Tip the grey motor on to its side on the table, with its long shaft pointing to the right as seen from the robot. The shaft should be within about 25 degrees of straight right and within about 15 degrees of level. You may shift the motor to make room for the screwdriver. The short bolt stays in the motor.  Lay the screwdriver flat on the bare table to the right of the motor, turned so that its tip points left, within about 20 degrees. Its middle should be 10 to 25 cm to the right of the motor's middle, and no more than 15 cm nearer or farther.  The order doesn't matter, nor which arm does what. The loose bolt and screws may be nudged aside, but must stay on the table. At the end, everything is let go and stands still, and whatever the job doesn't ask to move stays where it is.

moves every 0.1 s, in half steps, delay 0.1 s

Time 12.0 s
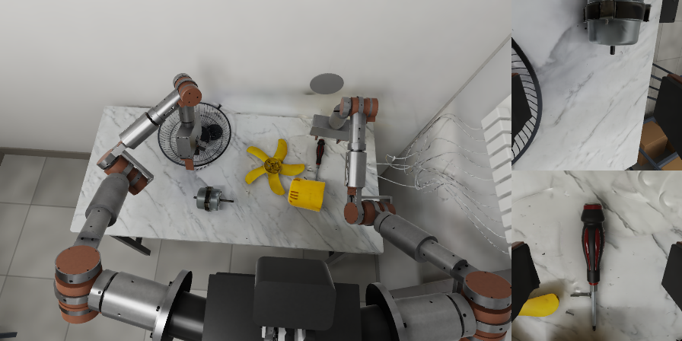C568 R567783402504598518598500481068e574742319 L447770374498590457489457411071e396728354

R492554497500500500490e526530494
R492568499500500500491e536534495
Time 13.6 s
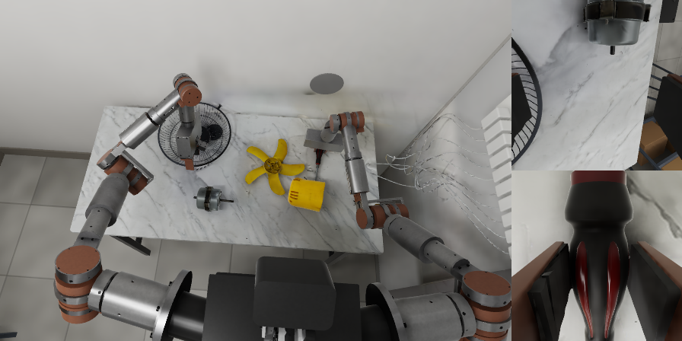C568 R565808403504598517598499481031e585750318 L447770374498590457489457411071e396728354

hold
hold
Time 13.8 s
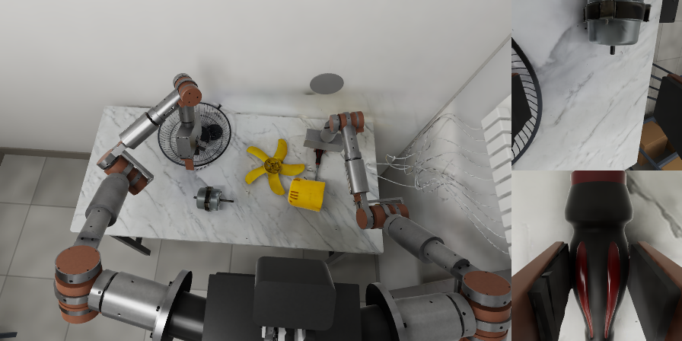C568 R565808403504598517598499482031e585750318 L447770374498590457489457411071e396728354

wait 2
R501490508
R501482516
R496460524
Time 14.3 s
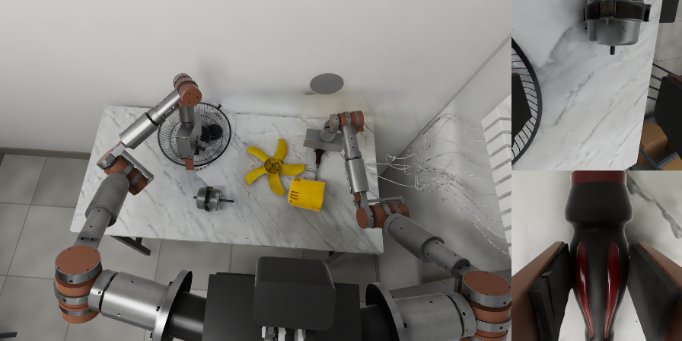C568 R565807404504599517598499482031e585749319 L447770374498590457489457411071e396728354

R492438531
R469418520500504502490e492450533
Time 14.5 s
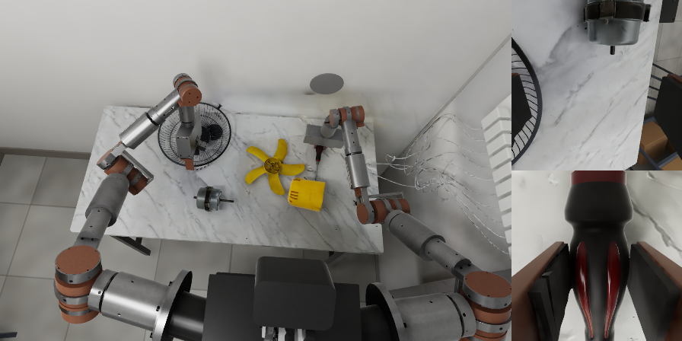C568 R564801407504599517598499482031e585743323 L447770374498590457489457411071e396728354

R448408506500506502490e480446526
R430416481500520500490
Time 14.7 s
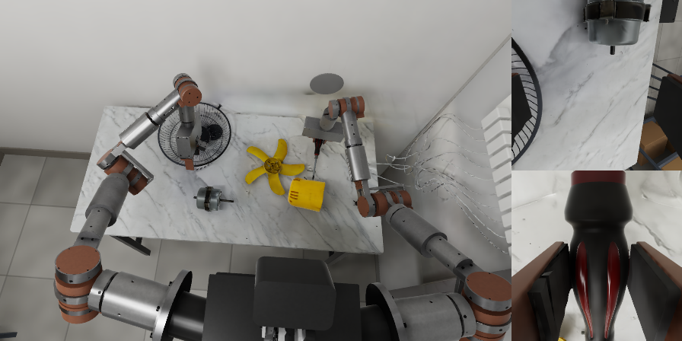C568 R559791408504599516598500479031e582738325 L447770374498590457489457411071e396728354

R419430456498538502490
R415448440498544502490
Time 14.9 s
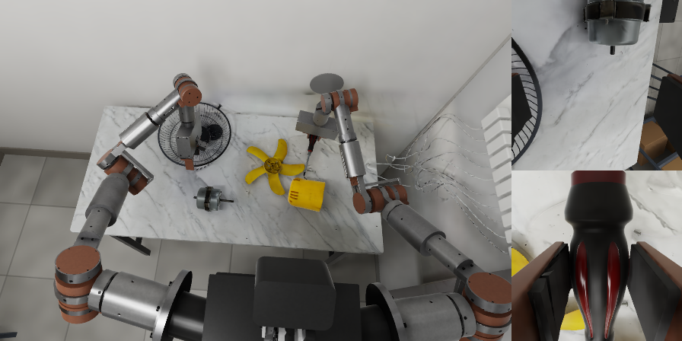C568 R551784403506599514593500464031e576734324 L447770374498590457489457411071e396728354

R419462428498546502490e454490475
R422474417498548502490e462502471
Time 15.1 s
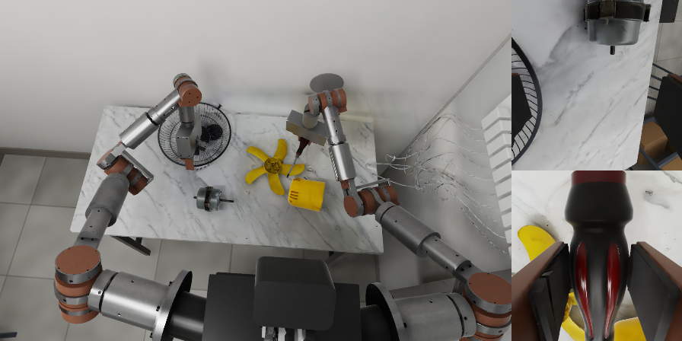C568 R542779395507599512585500447031e571732322 L447770374498590457489457411071e396728354

R434484417498550500490
R436490412498552502490
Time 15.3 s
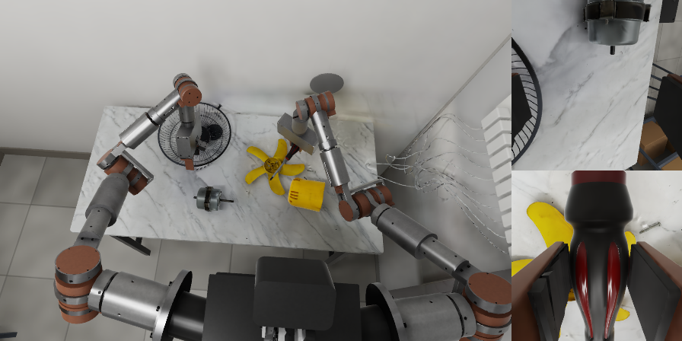C568 R535777386509599510572500430031e566733318 L447770374498590457489457411071e396728354

R439498406498552500490
R449506403500552498490
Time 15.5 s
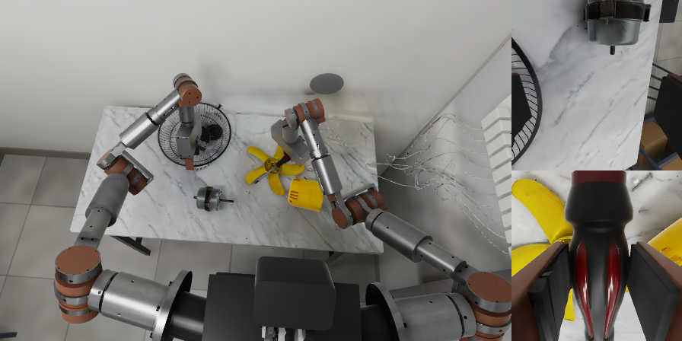C568 R528776376511599507555500416031e564734315 L447770374498590457489457411071e396728354

R455512403500552498490
R461522401500550496490e511524489
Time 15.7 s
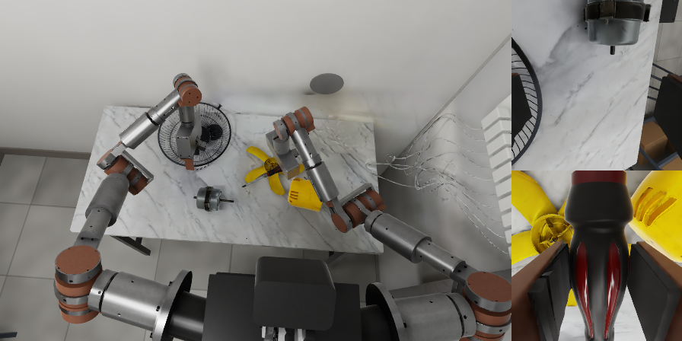C568 R523777365512599505536500407031e564737313 L447770374498590457489457411071e396728354

R467530402502548496490
R475542406502544496490
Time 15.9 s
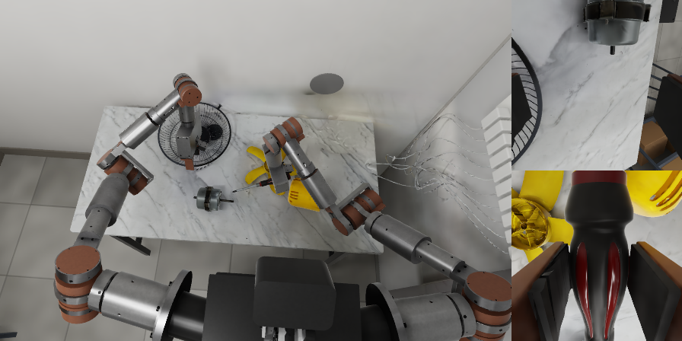C568 R520779357514599503521500402031e565739311 L447770374498590457489457411071e396728354

R483554407500540496490e514540475
R492566420500528496490
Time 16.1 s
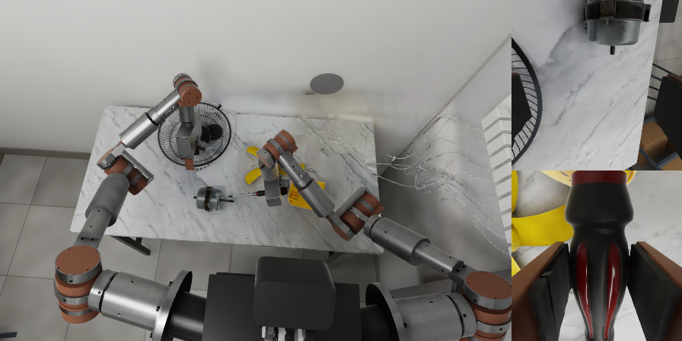C568 R516786344515599500500500400031e566744308 L447770374498590457489457411071e396728354

R501574436500516496490
R505572454500508500490
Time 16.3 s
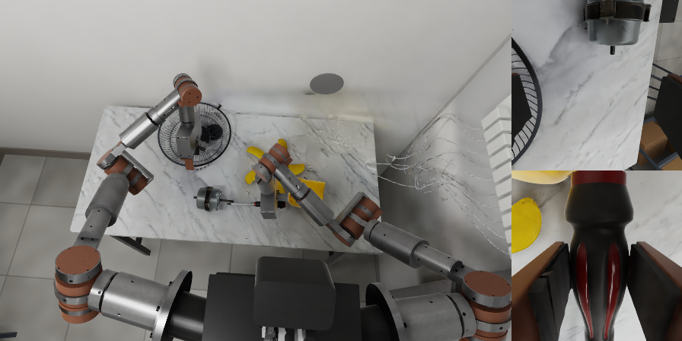C568 R517794337517599499493500400031e567749304 L447770374498590457489457411071e396728354

R506570470e529534486
R507558485e526518500
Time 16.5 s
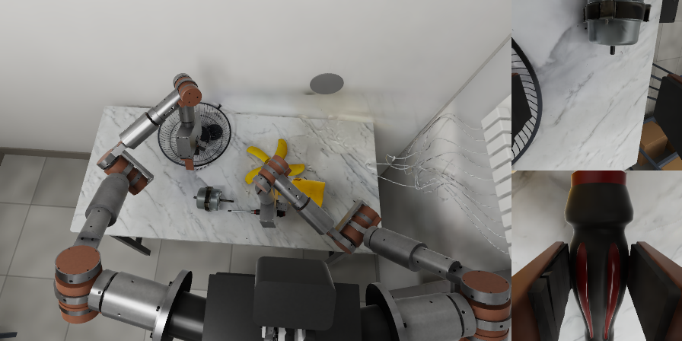C568 R516801333516599499492500400031e570753301 L447770374498590457489457411071e396728354

R508544497
R504526498
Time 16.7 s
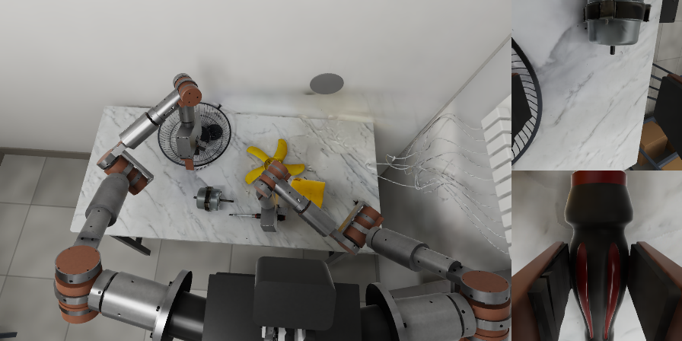C568 R517806334516599500493501400031e572755301 L447770374498590457489457411071e396728354

R502514498
R500506500
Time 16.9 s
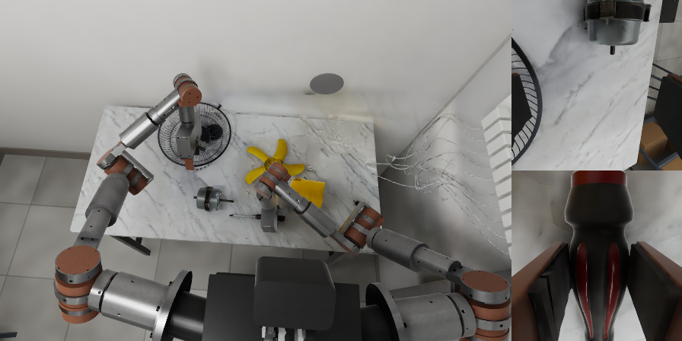C568 R517807333516599499493500400031e572756301 L447770374498590457489457411071e396728354

Re503494510
Re505496510
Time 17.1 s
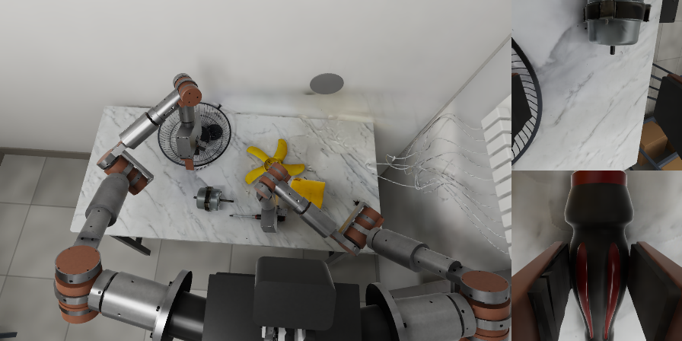C568 R517808332516599499493500400031e572756301 L447770374498590457489457411071e396728354

hold
hold
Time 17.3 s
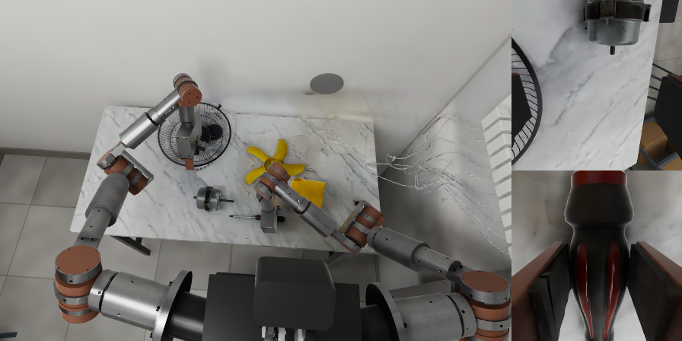C568 R517808333516599499493500400031e573755301 L447770374498590457489457411071e396728354

hold
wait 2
R500500500500500500522
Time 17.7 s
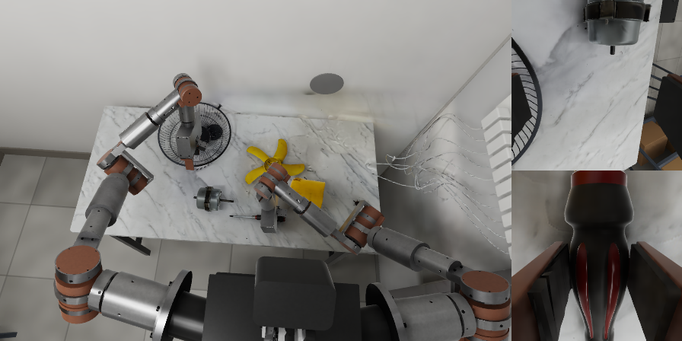C568 R517808333516599499493500400031e573755301 L447770374498590457489457411071e396728354

R500500500500500500522
R498482500500500500514
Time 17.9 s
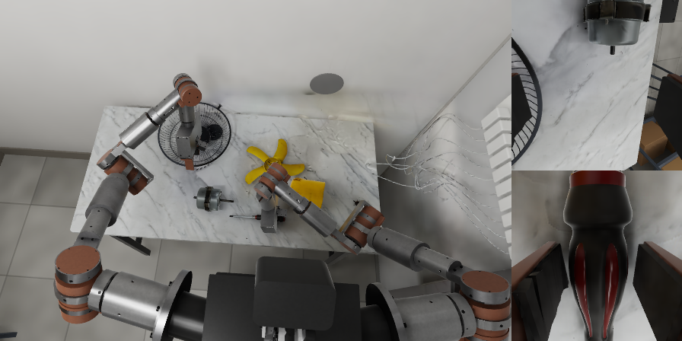C568 R517808333517599499493500400052e573755302 L447770374498590457489457411071e396728354

R494462500
R486430503500500504500
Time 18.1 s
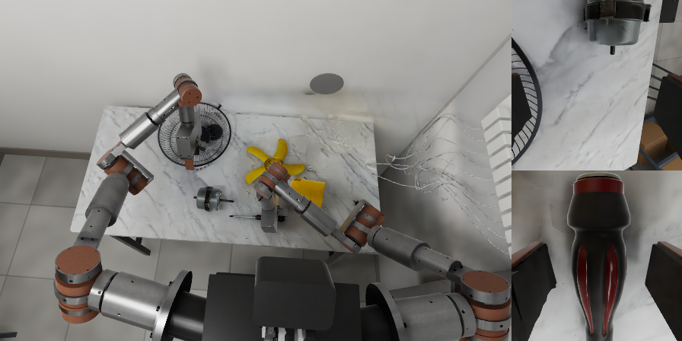C568 R517804333517599499493500400052e572754302 L447770374498590457489457411071e396728354

R480400501498500506500
R480408503497502520520e502478526
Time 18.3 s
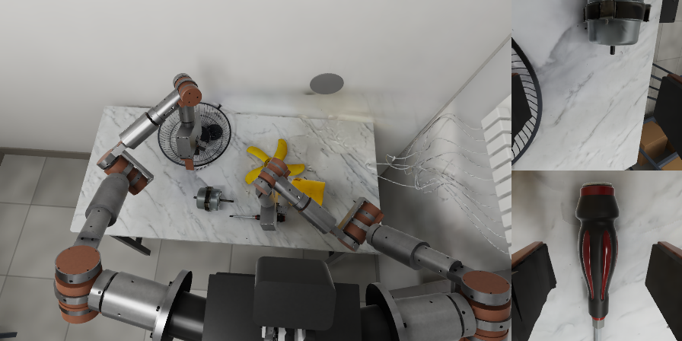C568 R515794333515599498493499400052e571751305 L447770374498590457489457411071e396728354

R482422503496502532520e524500522
R494458504498500526500
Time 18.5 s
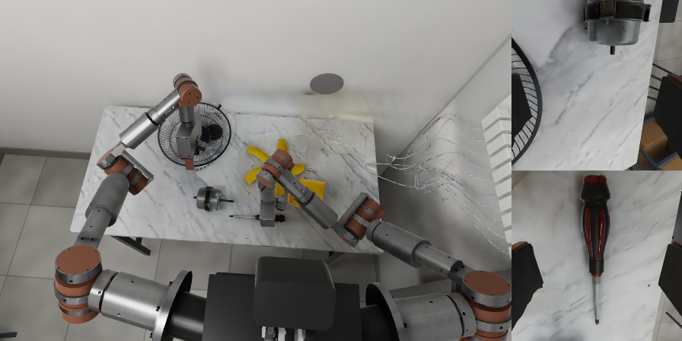C568 R513784333502600497492497400073e571750307 L447770374498590457489457411071e396728354

R498490502499502518500
R500500500499502510500
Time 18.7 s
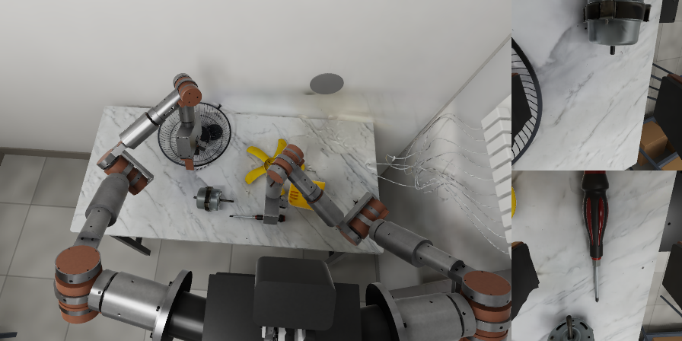C568 R512783333495600496492496400073e574752307 L447770374498590457489457411071e396728354

hold
hold
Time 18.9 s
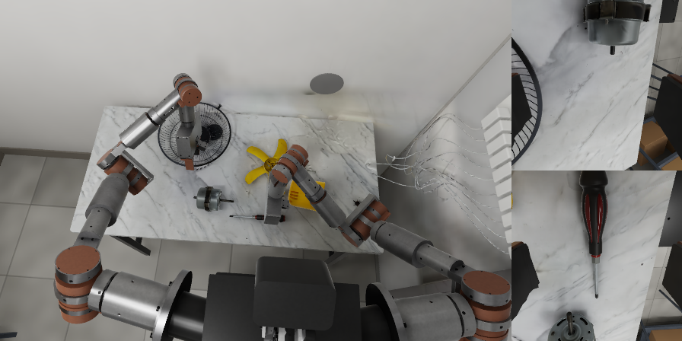C568 R513783333494600496492495400073e574752307 L447770374498590457489457411071e396728354

hold
hold
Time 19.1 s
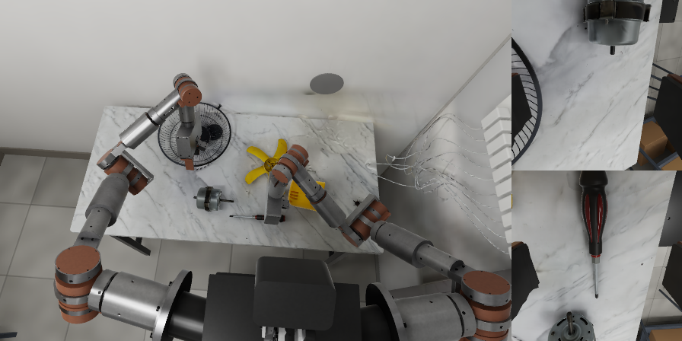C568 R513783333494600496492495400073e574753307 L447770374498590457489457411071e396728354

hold
hold
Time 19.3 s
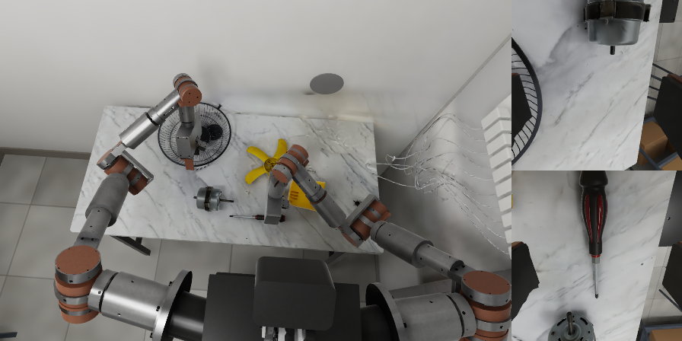C568 R513783333494600496492495400073e574753307 L447770374498590457489457411071e396728354

hold
hold
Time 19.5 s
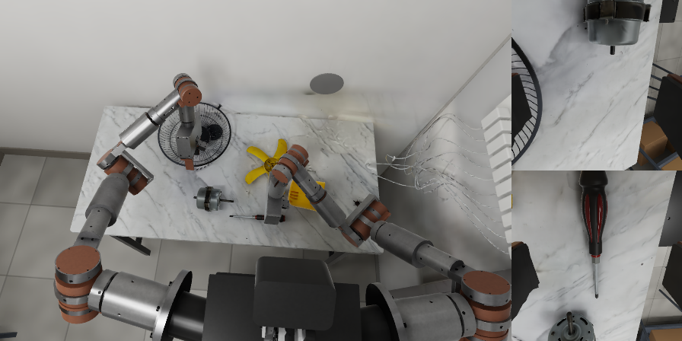C568 R513783333494600496492495400073e574753307 L447770374498590457489457411071e396728354

hold
hold
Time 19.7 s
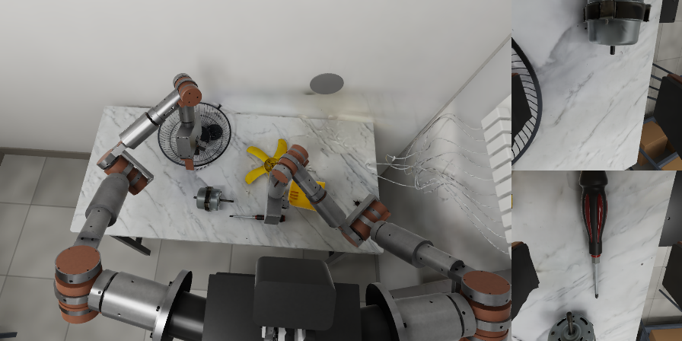C568 R513783333494600496492495400073e574753307 L447770374498590457489457411071e396728354

hold
hold
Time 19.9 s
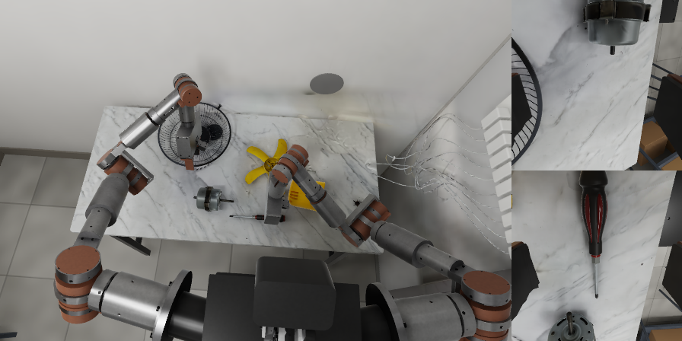C568 R513783333494600496492495400073e574753307 L447770374498590457489457411071e396728354

hold
hold
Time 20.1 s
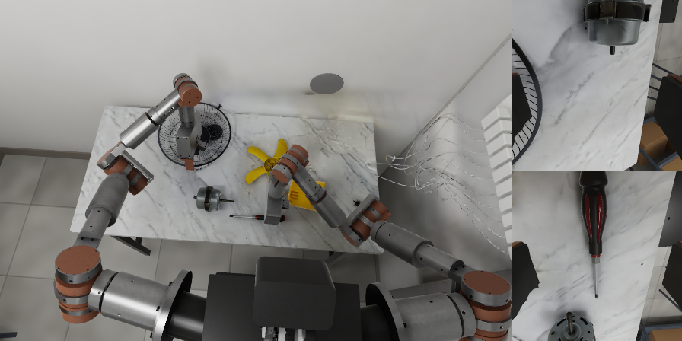C568 R513783333494600496492495400073e574753307 L447770374498590457489457411071e396728354

done
